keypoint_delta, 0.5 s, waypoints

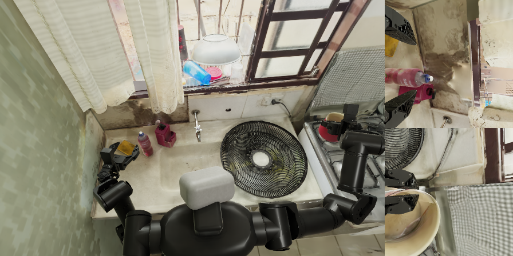R 688 957 681, 11 65 75, 99 -3 -12, 7. L -353 972 575, 17 28 94, 98 -1 -17, 92. Camera 1213, -2 83 56, 100 2 0

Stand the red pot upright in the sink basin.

R253542537418503477401502500
